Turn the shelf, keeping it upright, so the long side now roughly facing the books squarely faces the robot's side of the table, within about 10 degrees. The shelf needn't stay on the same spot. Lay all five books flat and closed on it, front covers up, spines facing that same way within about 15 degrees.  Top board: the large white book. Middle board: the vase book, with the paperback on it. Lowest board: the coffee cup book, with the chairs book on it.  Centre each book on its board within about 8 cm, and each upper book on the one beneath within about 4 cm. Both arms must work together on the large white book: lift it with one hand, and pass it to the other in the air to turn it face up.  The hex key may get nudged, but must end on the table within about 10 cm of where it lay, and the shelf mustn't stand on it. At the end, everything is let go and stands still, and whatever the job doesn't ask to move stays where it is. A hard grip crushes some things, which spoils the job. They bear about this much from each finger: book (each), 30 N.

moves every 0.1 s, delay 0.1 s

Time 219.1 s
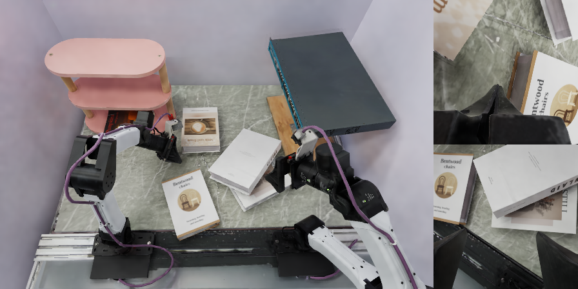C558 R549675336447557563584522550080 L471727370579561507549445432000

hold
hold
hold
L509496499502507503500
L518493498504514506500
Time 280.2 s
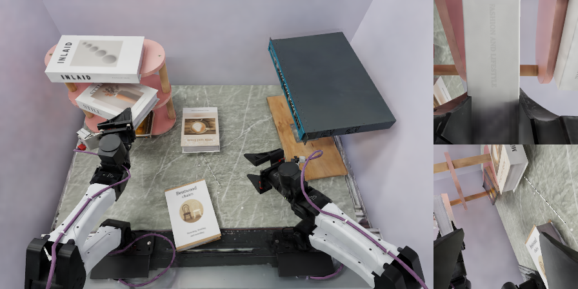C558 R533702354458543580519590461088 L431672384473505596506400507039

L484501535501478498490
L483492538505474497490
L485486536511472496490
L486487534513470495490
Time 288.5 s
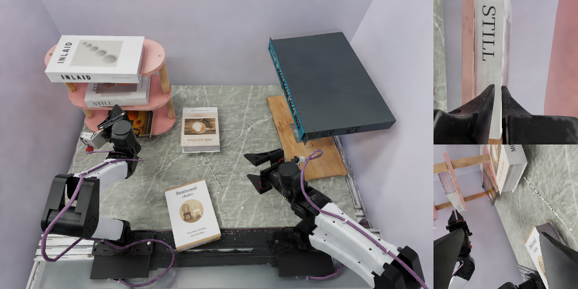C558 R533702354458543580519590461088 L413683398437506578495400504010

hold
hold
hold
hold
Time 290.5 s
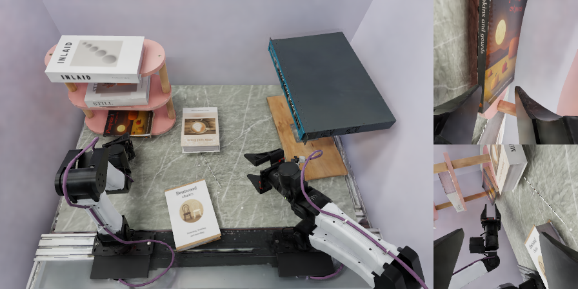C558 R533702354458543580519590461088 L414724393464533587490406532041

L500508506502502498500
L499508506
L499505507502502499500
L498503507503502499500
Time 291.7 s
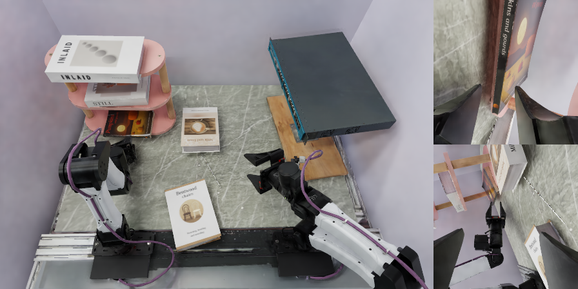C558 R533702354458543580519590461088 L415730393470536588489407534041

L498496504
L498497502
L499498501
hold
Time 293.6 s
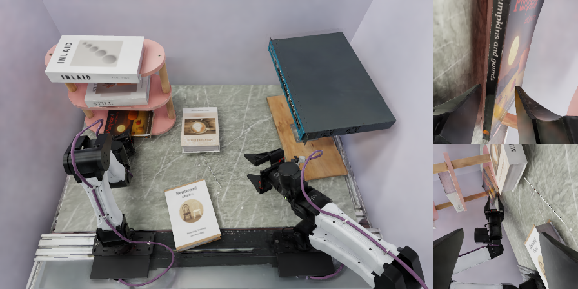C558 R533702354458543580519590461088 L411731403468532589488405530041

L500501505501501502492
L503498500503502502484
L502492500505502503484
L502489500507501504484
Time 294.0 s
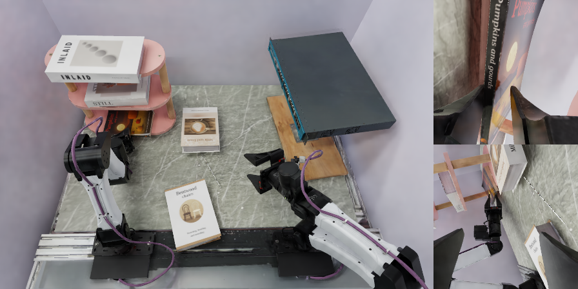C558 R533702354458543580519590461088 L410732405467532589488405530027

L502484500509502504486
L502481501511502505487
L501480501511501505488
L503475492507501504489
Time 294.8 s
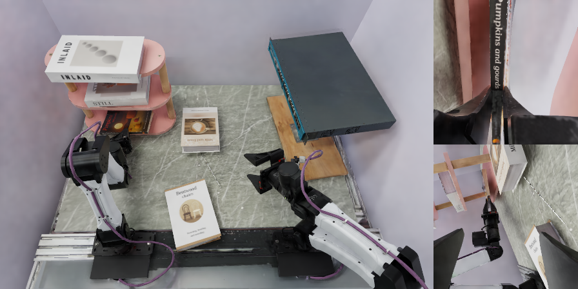C558 R533702354458543580519590461088 L410723400466524591491403523012

L502476472500502502495
L503474471501503502490
L503477475501503502490
L503471473502503502490
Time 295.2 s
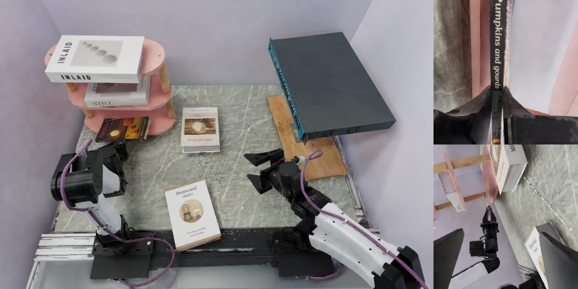C558 R533702354458543580519590461088 L409720389465529589491404528012

L504471472502503502490
L505481474500503502490
L504477471501503502490
L503478470500504502490
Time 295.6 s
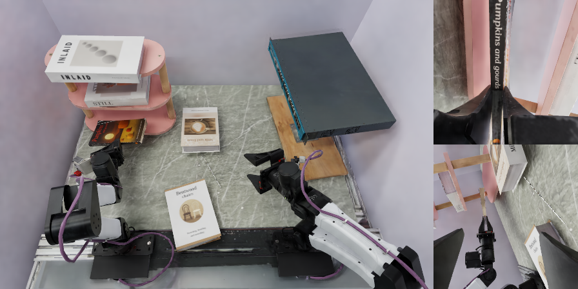C558 R533702354458543580519590461088 L409712381464528589491404526012

L501466464504503504490
L500449464510503507490
L502444474516504509490
L505447481517504509490
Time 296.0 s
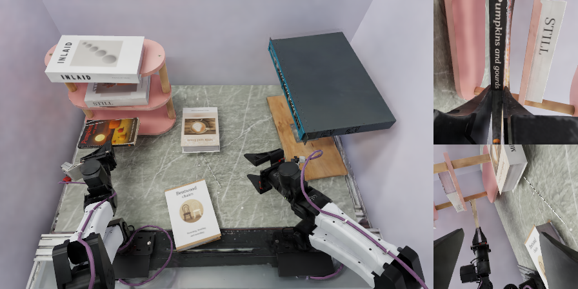C558 R533702354458543580519590461088 L407698371461518590495402517012

L508448497518505508490
L510442508519505508490
L510436524518505507490
L510424536519505508490
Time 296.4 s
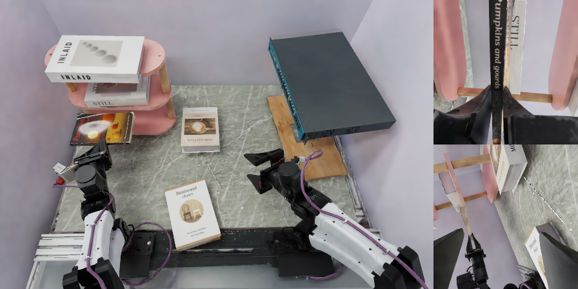C558 R533702354458543580519590461088 L407690369462508592499400508012

L508429529519504507490
L504438520518501507490
L502451511516500506490
L502459511512500505490
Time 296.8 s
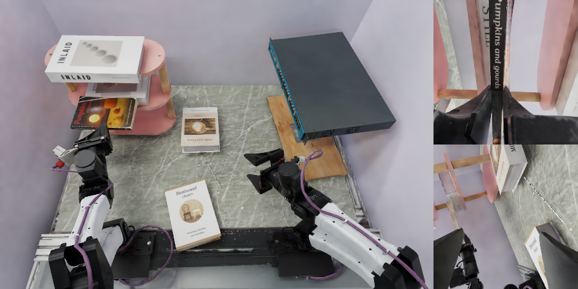C558 R533702354458543580519590461088 L408680378465503594501400503012

L504461512511501505490
L504460510512501505490
L505461510511501505490
L504463509511501505490
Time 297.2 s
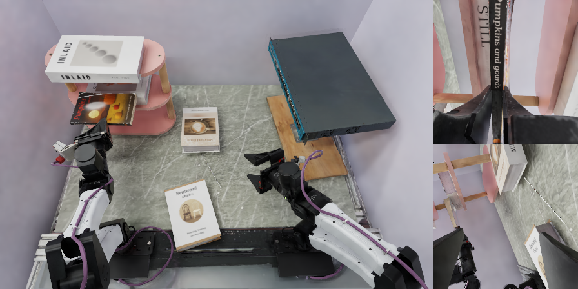C558 R533702354458543580519590461088 L408679381464503593501400504012

L505463509511502505490
L504465506511502505490
L504465504511501505490
L504466502511501505490
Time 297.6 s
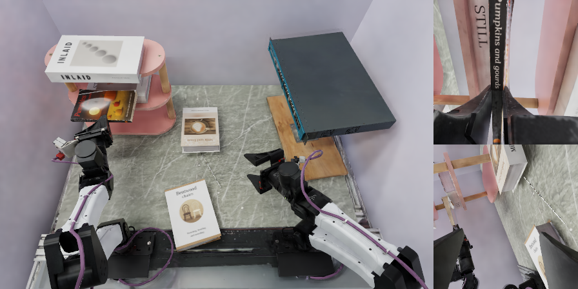C558 R533702354458543580519590461088 L408678383464503593501400504012

L504466502511501505490
L504467501511502504490
L504467501511502504490
L504469501511502504490
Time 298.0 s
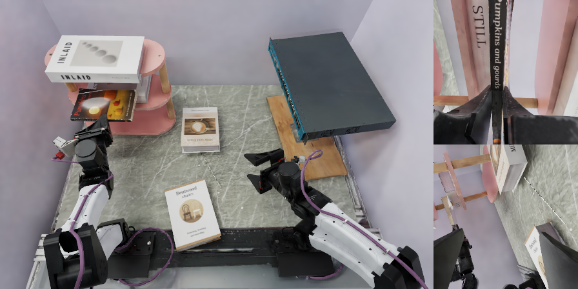C558 R533702354458543580519590461088 L408677384464502593502400503012

L504474500509502503490
L504482499507501502490
L502490499504501501490
L501496499
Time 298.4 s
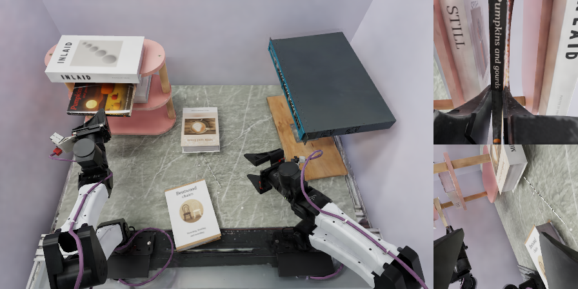C558 R533702354458543580519590461088 L409670384465494593505400495012

hold
hold
L500503499
L500503499
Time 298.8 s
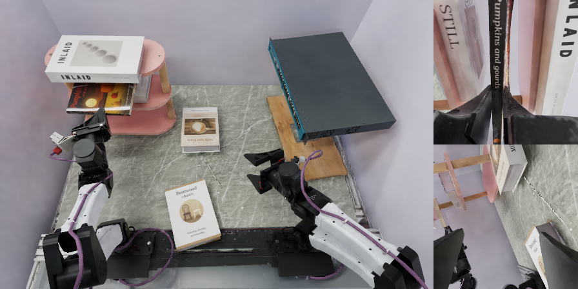C558 R533702354458543580519590461088 L409669384465492593505400493012

L500503499
L500503499
L500503499
L500503500
L500504500
L500504500
L500504500
L501502513498500498490
L503501527497501497490
L503500539496501495490
L504498546495501495490
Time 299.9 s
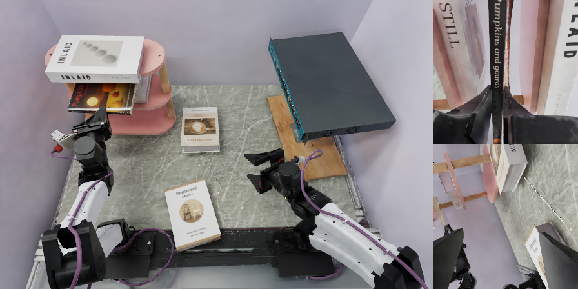C558 R533702354458543580519590461088 L410670388467494594505400496012

L503498544496499495490
L501501543495498495490
L500512533495498495490
L498522524495498496490
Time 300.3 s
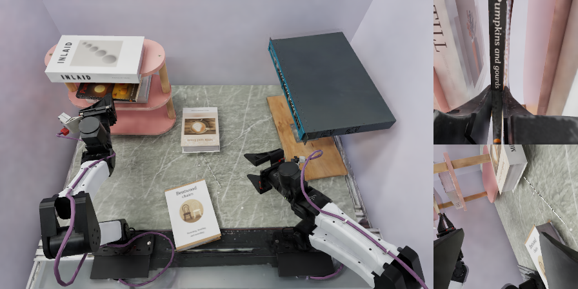C558 R533702354458543580519590461088 L412669401470499595502400500012

L497528514496497497490
L497526509499497497490
L498516506501497498490
L498509502502497498540
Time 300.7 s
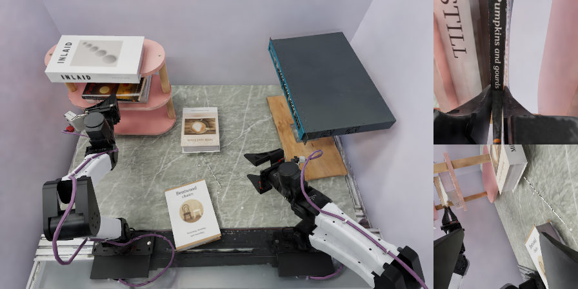C558 R533702354458543580519590461088 L412677406470505595501400506012

L498504501502498498540
L498504500502498498539
L498511500498498498507
L498514500497498498500
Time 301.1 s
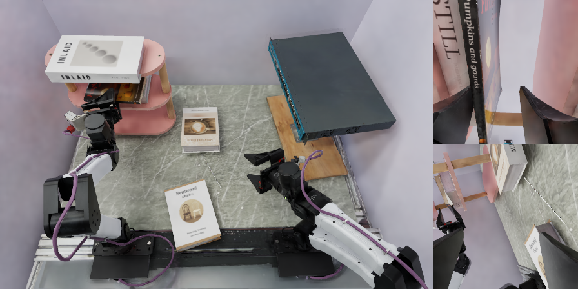C558 R533702354458543580519590461088 L412674406469500595500400500054

L498516500496498498500
L499517495495499499500
L500515490495499499500
L501514487495500500500
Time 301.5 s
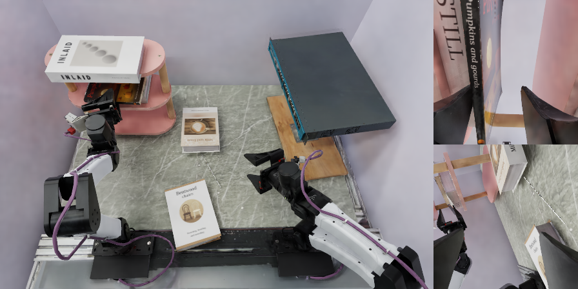C558 R533702354458543580519590461088 L412676405468501595499400501055

L501508489496500500500
L501501489
L500500490
L499503488498500500500
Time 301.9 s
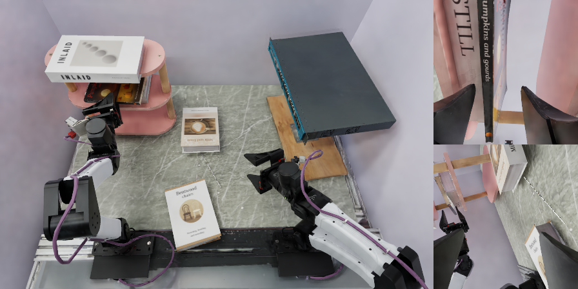C558 R533702354458543580519590461088 L412677403468502595498400501055

L499504488
L498505488497500500500
L499503491
L499504493497500500500
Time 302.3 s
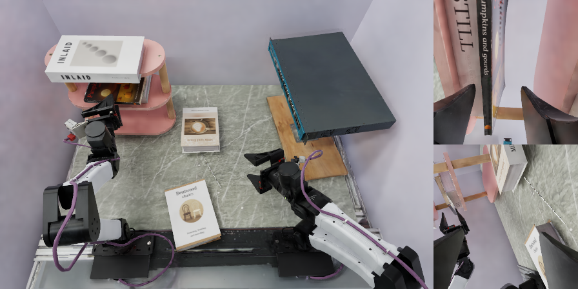C558 R533702354458543580519590461088 L412677400468501595498400500055

L499506496496500500500
L499508497496500500500
L499508497496500500500
L499508497496500501500
L499507497496500501500
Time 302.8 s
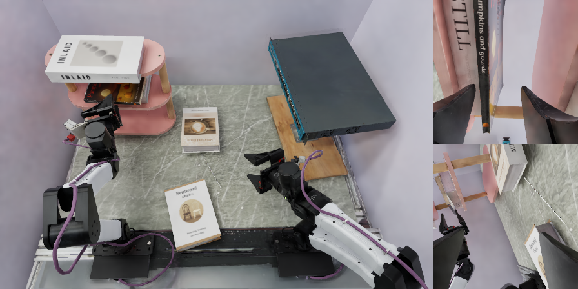C558 R533702354458543580519590461088 L412676400468501595498400500055

L499505497497500501500
L499504498
L499503499
L500503500
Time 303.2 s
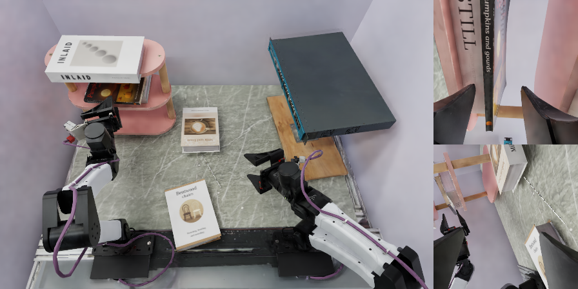C558 R533702354458543580519590461088 L412677399467503594498400502055

L501501501
hold
hold
R490507509501501500500 L501500499500501500492
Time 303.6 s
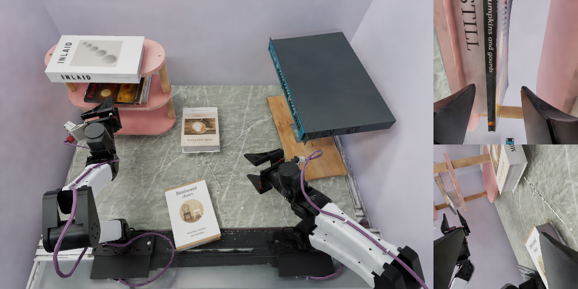C558 R533702354458543580519590461088 L412678399467503594499400503055

R480514518501502500500 L501501498499501500492
R473519525502504500500 L501501497499501500484
R469519528504505502500 L501501495499501500484
R469510530507507505500 L501501494500501499484
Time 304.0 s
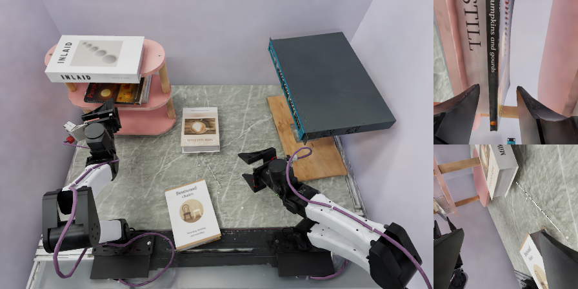C558 R528710358460549578523587457088 L412679398467504594499400504041

R469502532510507507500 L501501494499501499484
R469500533511508508500 L501502498499501499484
R467496535512508508500 L501502501498501499484
R466493536512508509500 L500502503498501499488
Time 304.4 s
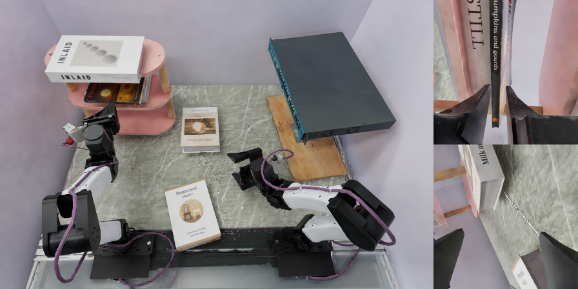C558 R519720365465550579523587456088 L412679397467505594499400505017

R465495535512507509500 L499500504498500499492
R466498534511507508500 L498497505
R470499529510507507500 L498494506
R472501527509506507500 L498490512503500499500
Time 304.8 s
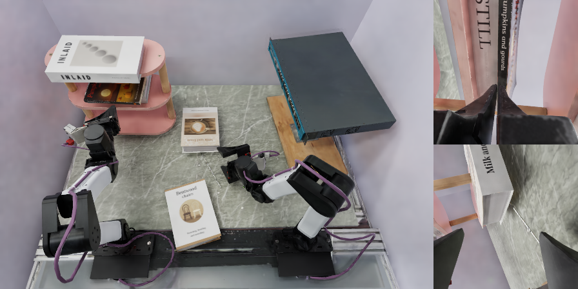C558 R509725375467544584518590460088 L411681397467508594498400508005

R473501526509506506500 L498486518504499500500
R481499519507505505500 L498488522504500500500
R489496510506504504500 L499488524504500500500
R497491503504503503500 L499487523505500500500
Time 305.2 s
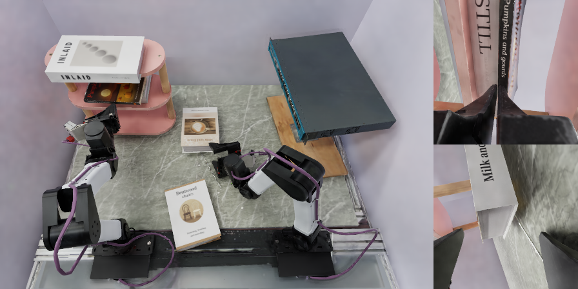C558 R502729382469539587514592464088 L411682400467509594498400509004

R499490502504502503500 L501487524505500500500
R499494501 L501488524504500500500
R499495500 L502489525503500500500
R499497499 L503489519503500500500
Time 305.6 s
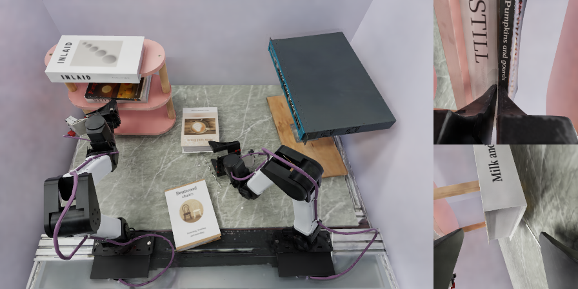C558 R501727383470535589511594466088 L410682406468509594498400509004

L503490513504500500500
L502491498503500499500
L501491490503499499500
L501491484503499500500
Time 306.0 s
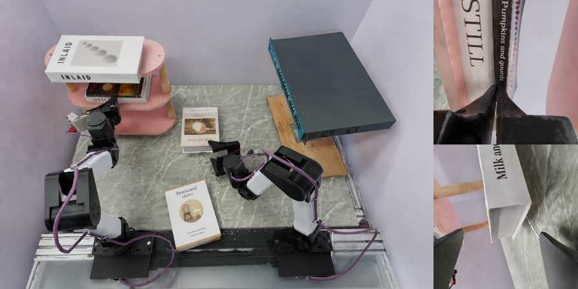C558 R501726382470534589510594468088 L410681408468509594498400509004

L501491485503500500500
R501502500 L500492486
L501495489
L501498489
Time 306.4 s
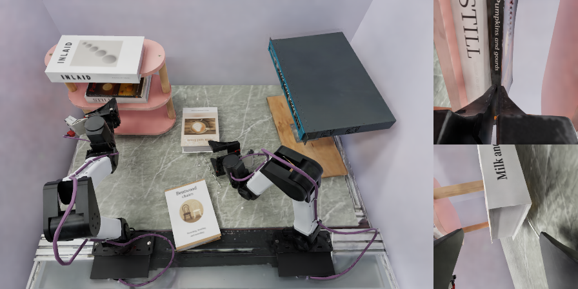C558 R501726382470534589510594468088 L411679403468507594499400507004

L500497489
L500497490
L500499490
L501499490
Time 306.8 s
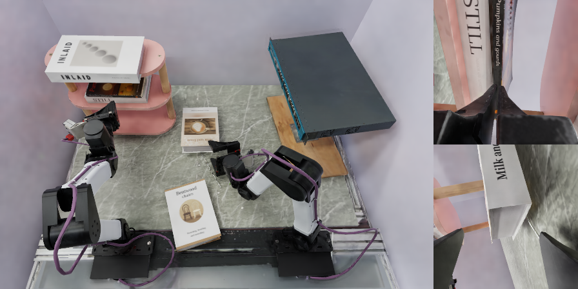C558 R501726382470534589510594468088 L411679400467507594499400506004

L501499493
L501498496
L502498499
L501500499
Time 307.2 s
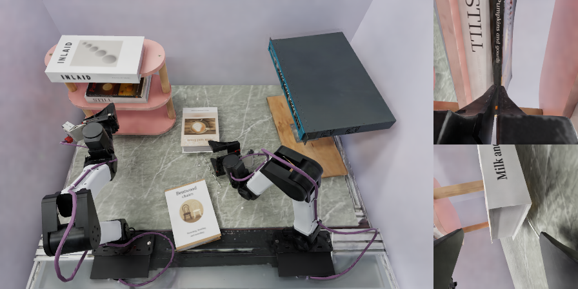C558 R501726382470534589510594468088 L411679398467506594499400506004

hold
hold
hold
hold
hold
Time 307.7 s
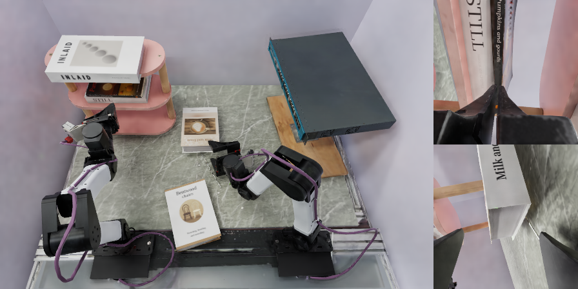C558 R501726382470534589510594468088 L411679398468507594499400506004

hold
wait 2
R498507505
R496512510
R493514516
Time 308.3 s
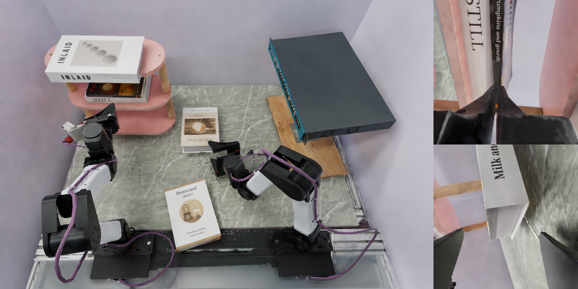C558 R501728382470535589511594467088 L411679398468506595499400506004

R490507522
R491502526
R492502525
R493502524
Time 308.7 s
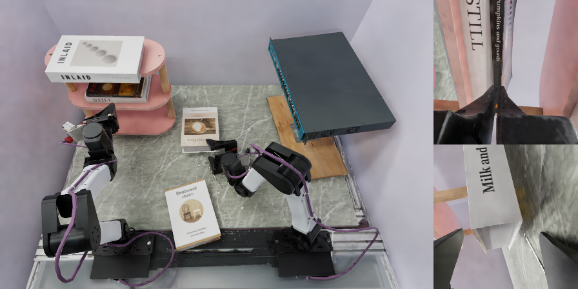C558 R498730388469533589508594468087 L411679398468506595499400506004

R492503524499499497500
R492504524499499496500
R493504524499499496500
R495503517502499497492
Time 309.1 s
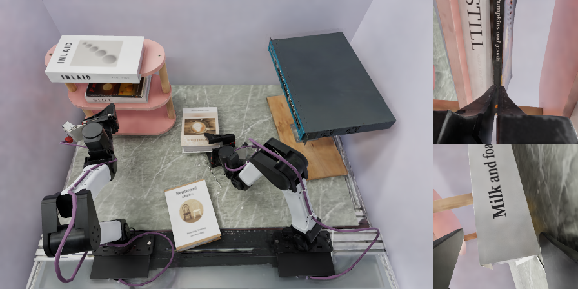C558 R496730395469532590506595468087 L411679398468506595499400506004

R498503510504499498492
R499501504507499498484
R499497504509500500484
R500496503510500501484
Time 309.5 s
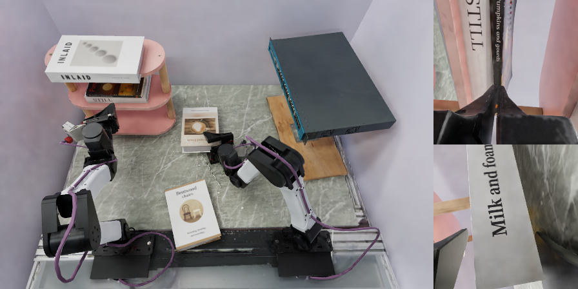C558 R495731397469530590507595471073 L411679398468506595498400506004

R500491503511500502484
R501489503512501502484
R501488503512501502484
R501476503512501502484
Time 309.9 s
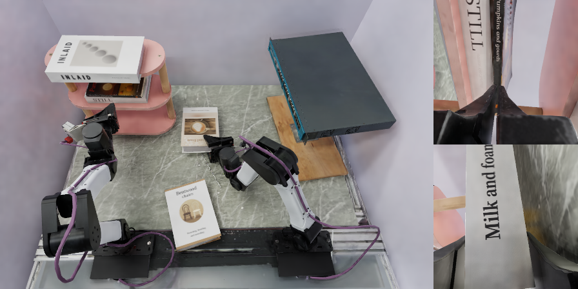C558 R495732398467523592505597478050 L411679398468506595498400506004

R502465502512502501484
R503457502512502501484
R502446503513502502484
R502447505512503503492
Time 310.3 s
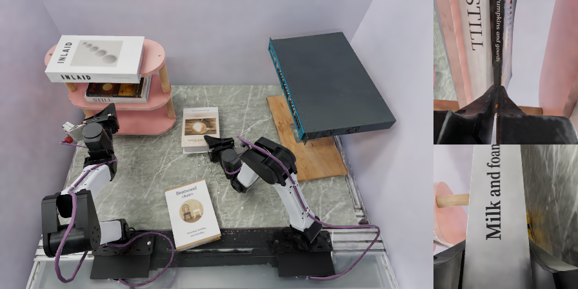C558 R496730397467518593505598483041 L411679398468506595498400506004

R500451506511503504492
R501462505508503504492
R501471504507502503490
R501473504506502503490
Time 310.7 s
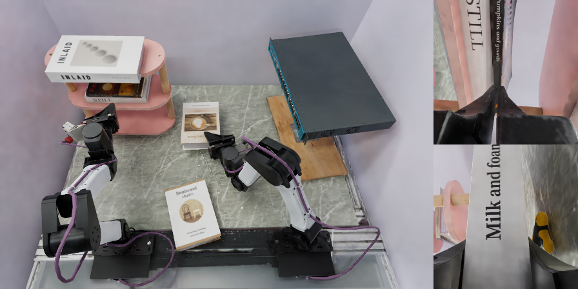C558 R496723398467513594504599488041 L411679398468506595498400506004

R501473504506502503490
R500474504506502503490
R500479503505501503490
R500489502503501502490
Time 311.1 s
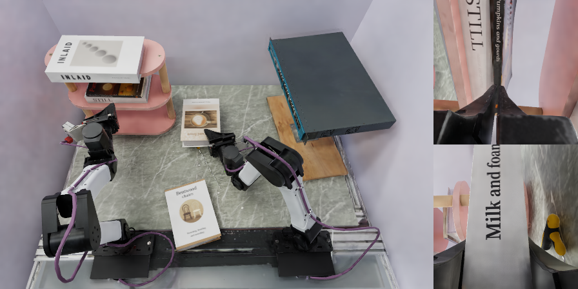C558 R496718398468509594503600491041 L411679398468506595498400506004

R499497501
hold
hold
R498501500
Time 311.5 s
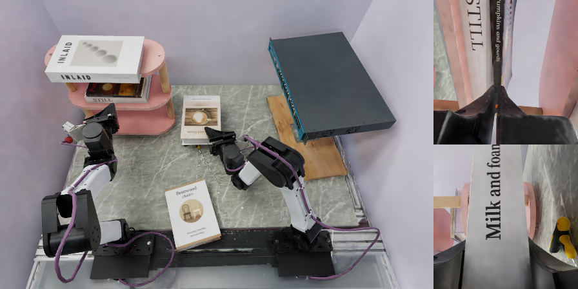C558 R496716399469507595502600493041 L411679398468506595498400506004

R498501500
R498501500
R498501500
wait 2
R499502500
R499502500
R499502500
R499502500
R500503499
R500503499
R500503499
R504494488 L513502495501505500517
R509485477501499500490 L525504489501510500517
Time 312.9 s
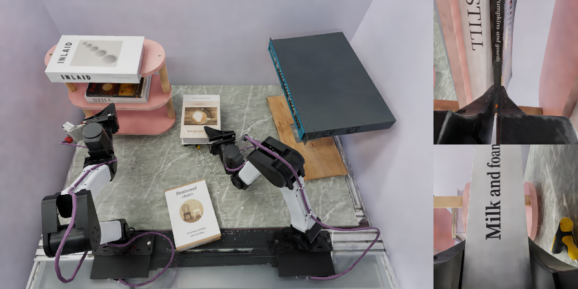C558 R496716399469506595501600494041 L411679398468507595498400506007

R514477467 L537504484502515500512
R517465463503500502490 L544499482504518500517
R518459465504501503490 L547496483505520500517
R519462466504501502490 L547497483505520500512
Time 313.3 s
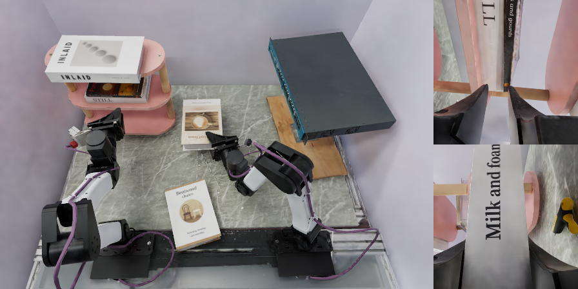C558 R498711389466506594501600494041 L419682392479508597498400508031

R516477477503502501490 L534495489504515500500
R516483477 L535495488504515500516
R517486475501502498490 L536495487504516500516
R520482467 L543499483504519500512
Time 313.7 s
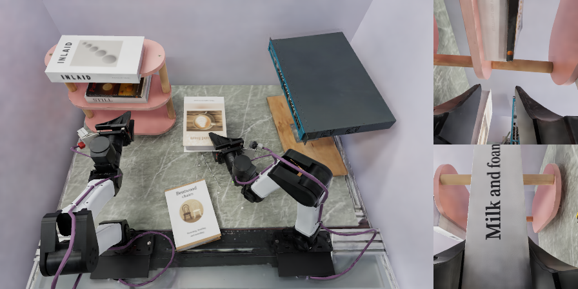C558 R501701381466501594497600498041 L429683388493507600499400506047

R517483476 L534497487504515500500
R517483476502502499490 L534496487504515500517
R518490475501502497490 L536495485505516500517
R520493467500501495490 L542497481505518500512
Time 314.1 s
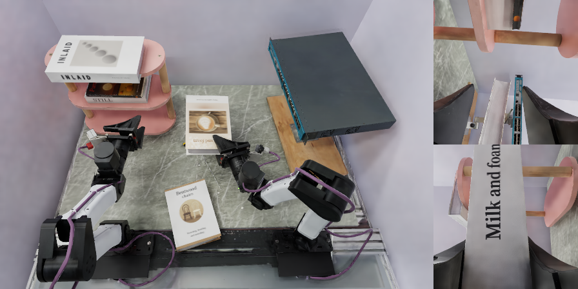C558 R504691372465496594493600502041 L438685384507506600499400506064

R516493476500502496490 L533496485505514500500
R512499489505503480490 L534496485505515500515
R508513500509505462490 L537495483505517500515
R506522502511505451490 L540496481505518500510
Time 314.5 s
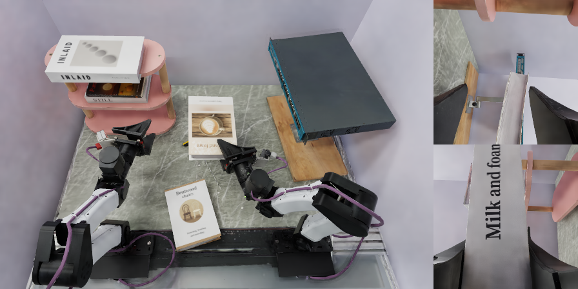C558 R508685365465492593496600507041 L448686380521505598500400505079

R505516501515505446490 L544496478505520499500
R503510501517505443490 L544496476505520499500
R502507501517504445490 L542496477505519499500
R503506502518504443490 L543497476505520499500
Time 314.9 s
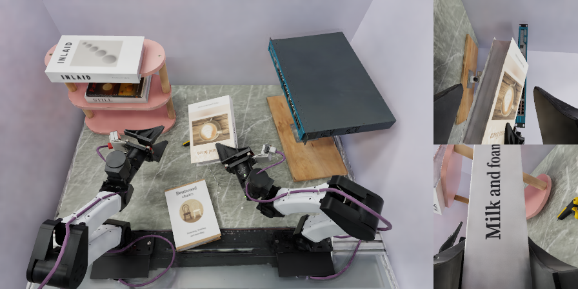C558 R508688364465495594540589520041 L460688374538504592500400504084

R505508503517505443490 L541496477505519499500
R505508503516505446490 L539498479504518499500
R505507502512504459490 L528499485503513500500
R506507502511503464490 L524499487503511500500
